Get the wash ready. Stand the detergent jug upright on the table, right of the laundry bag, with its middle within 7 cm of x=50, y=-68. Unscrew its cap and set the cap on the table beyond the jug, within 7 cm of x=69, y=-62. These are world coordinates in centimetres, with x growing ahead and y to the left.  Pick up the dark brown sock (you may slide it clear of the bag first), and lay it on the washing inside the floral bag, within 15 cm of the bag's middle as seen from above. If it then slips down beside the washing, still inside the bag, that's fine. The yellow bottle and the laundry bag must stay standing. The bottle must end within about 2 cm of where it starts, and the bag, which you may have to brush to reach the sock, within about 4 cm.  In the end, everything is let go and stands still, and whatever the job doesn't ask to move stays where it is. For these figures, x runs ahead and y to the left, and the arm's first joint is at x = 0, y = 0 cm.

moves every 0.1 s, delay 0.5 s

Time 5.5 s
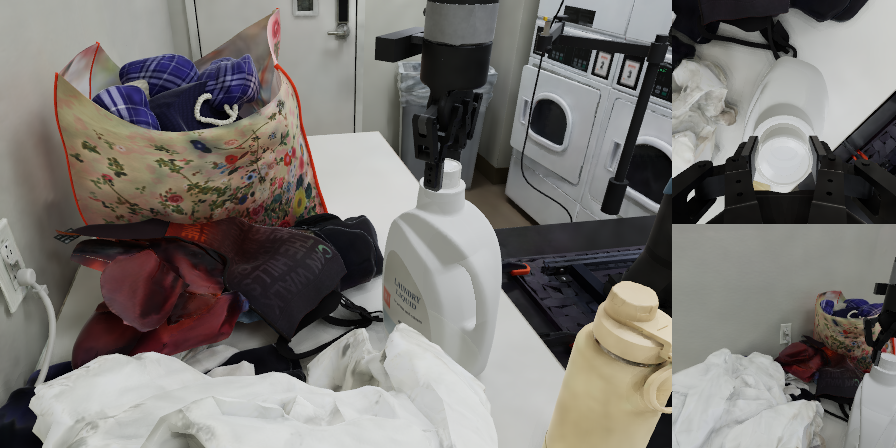C530 R537569395500600499560501580040

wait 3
R500501500
R500503500
R500502500501478500490
R500502500501456500490
R501501500501439500490
R501502500500439499490
R501502500500439499490
R501502500500440499490
R500502501500440500490
R501502501500440500490
R501502501500462500490
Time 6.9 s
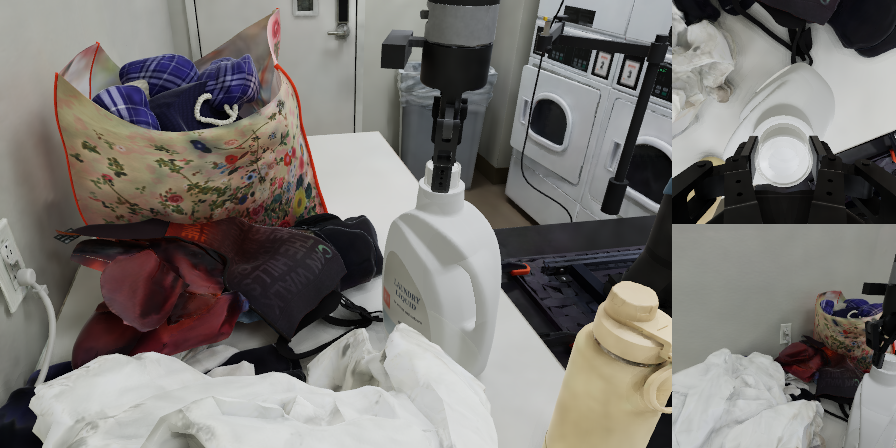C530 R537569395499600500501500600040

R501502501500484499490
R501499501
R501496501
R501490501
R500485501
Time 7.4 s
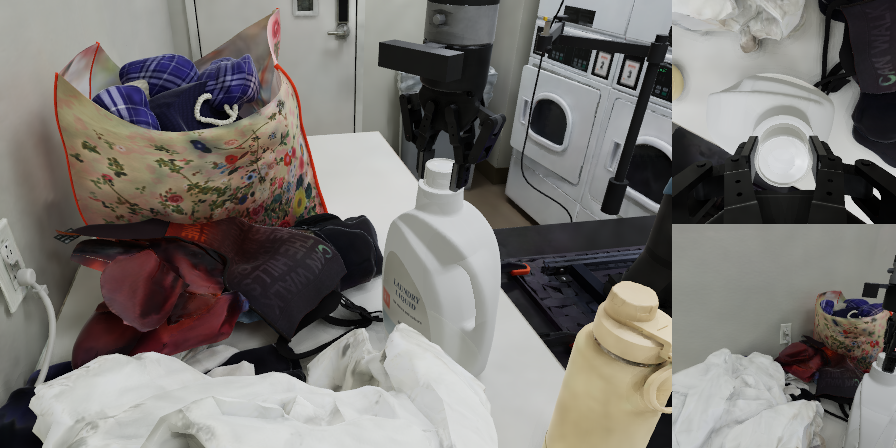C530 R537569394499600500427500568040

R499482501
R499481501
R499480501
R499480501
R499484501
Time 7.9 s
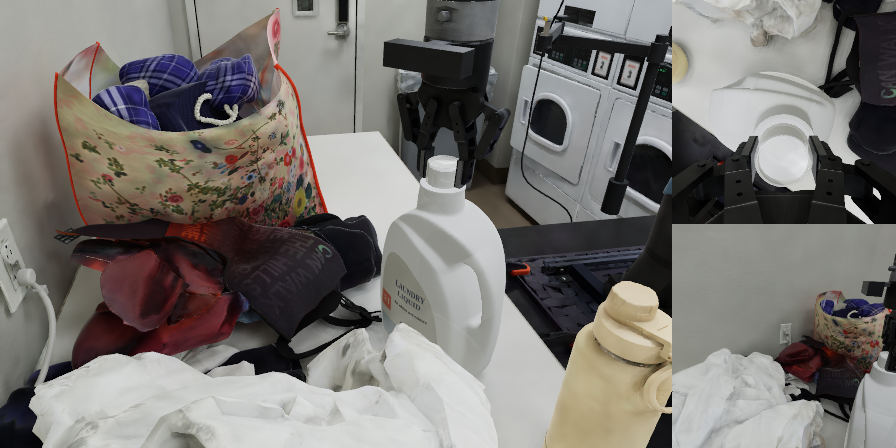C530 R537567394501600500422501563040

R499490501
R500494501
R500496501
R499496501
R499496501
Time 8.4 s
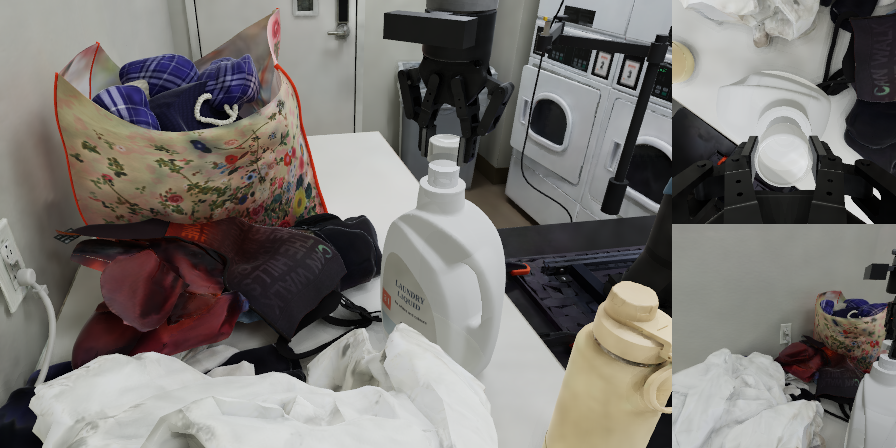C530 R537560394501600500422501563040

R499496501
R500498501
hold
hold
hold
hold
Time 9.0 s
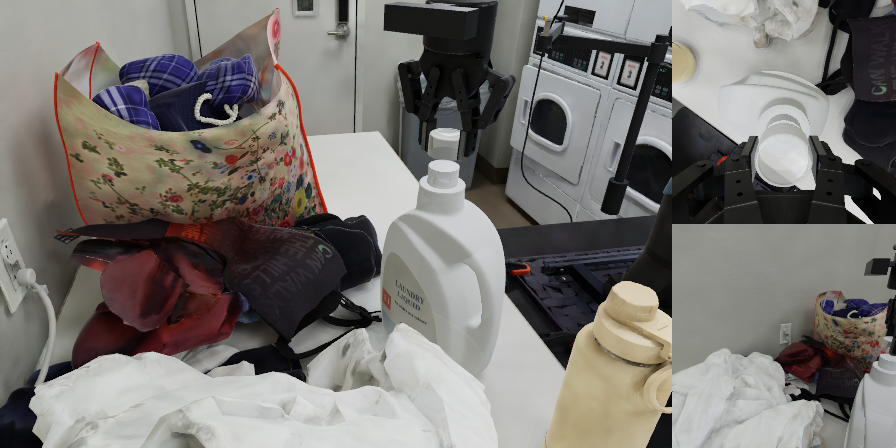C530 R537559394500600500422501563040

R494499507
R479498527500501500490
R460497557500503500490
R445498592500505500490
R440500624500506500490
R445504652500507500490
R468504605500504500490
R480508616500505500490
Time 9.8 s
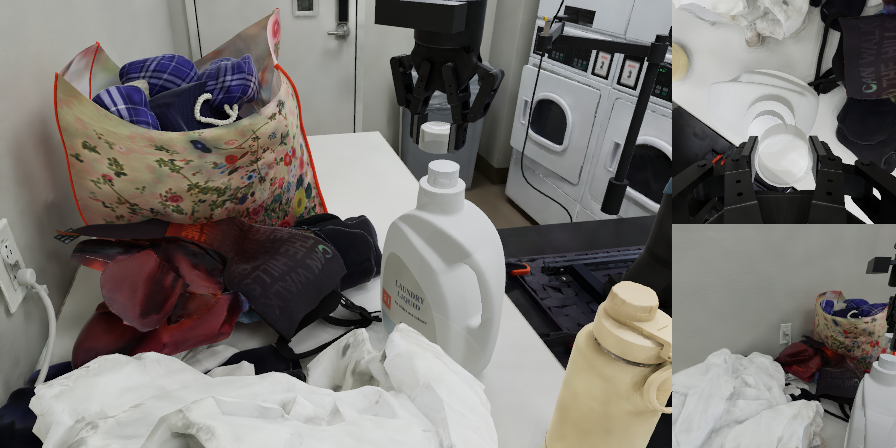C530 R530558403500600500423500564040

R491512638500505499490
R494511622500505499490
R509514619500504500490
R522517622500504500490
R521515608500504500490
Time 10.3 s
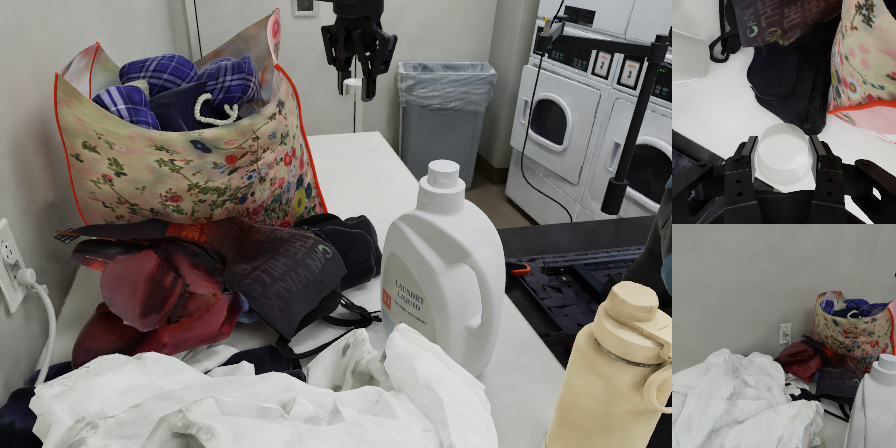C530 R511558454499600500428500570040

R526514587499503499490
R527513573499503500490
R528513574
R513508532
R502504508
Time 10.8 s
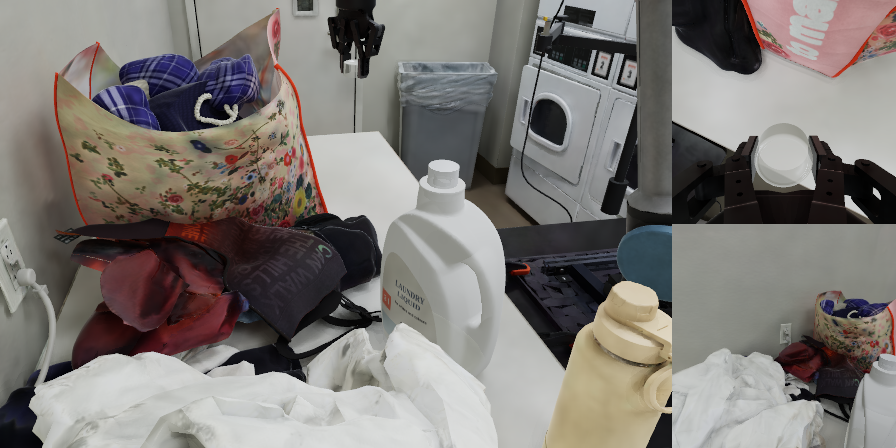C530 R513563511500600501434499575040

R499503500
R499503500
R499503499
R499502499
R499502500
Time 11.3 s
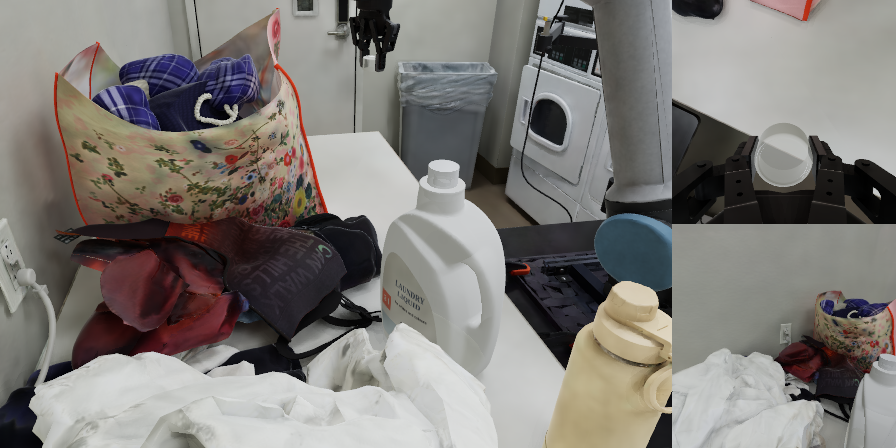C530 R523567537500600500437500577040

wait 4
R496502503
R484510512
R466522524
R449537534
R437551539
R429565540
R426577536
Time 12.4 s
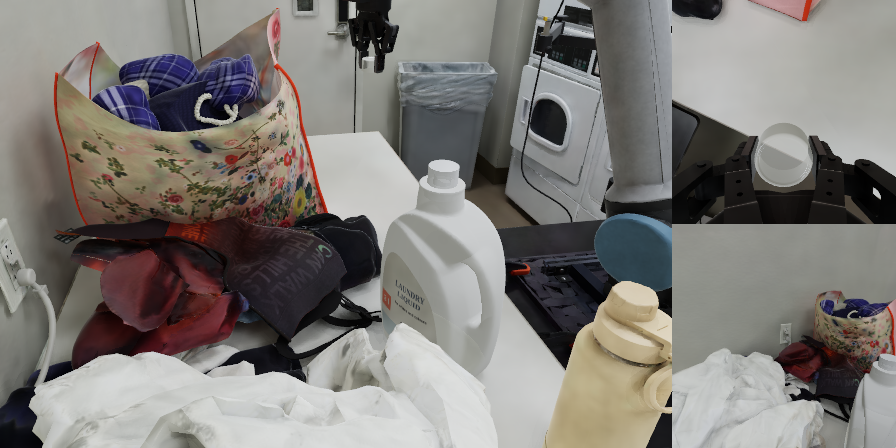C530 R521569538500600500436500577040

R427586529
R434590520
R442588512
R454578505
R466562501
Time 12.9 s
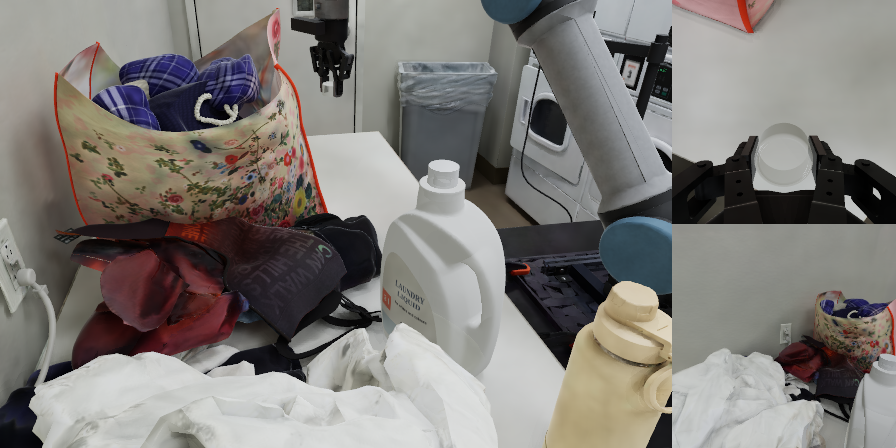C530 R496589553500600500436500577040

R480540499
R491519499
R498505499
hold
hold
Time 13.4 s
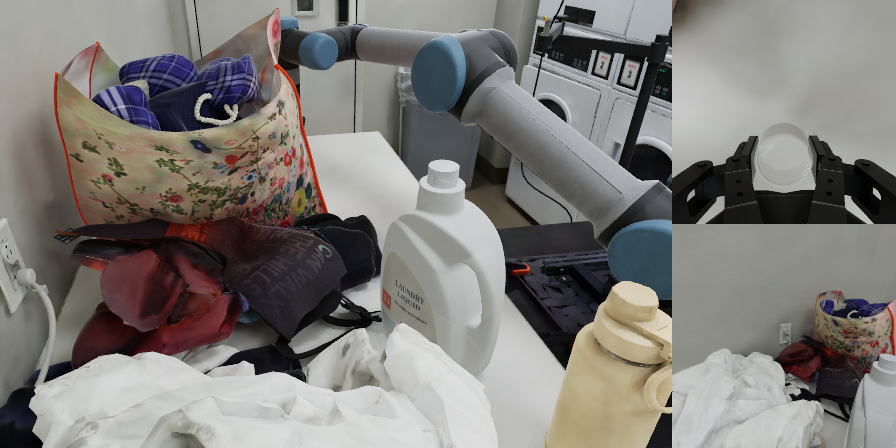C530 R470627561500600500436500577040

hold
hold
hold
R499500500
R499501500
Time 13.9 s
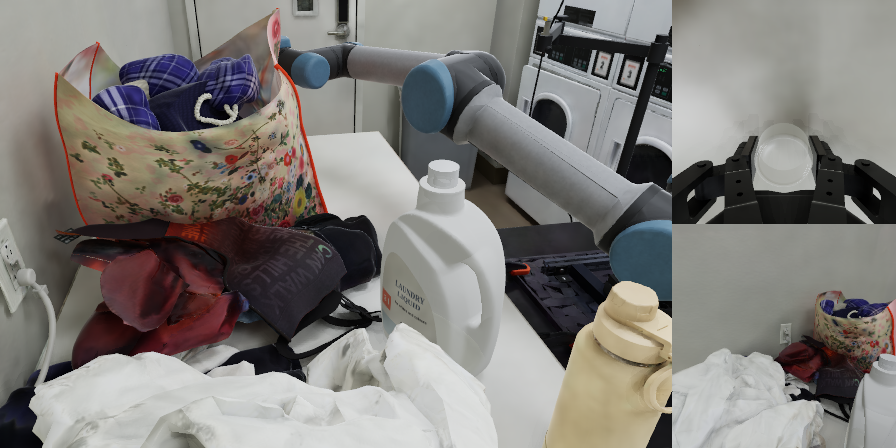C530 R466635560500600500436500577040

R500503500
R500504500
R500504500
R500502501
R500504500
R500505500
R501506500
R501507500
R501507500
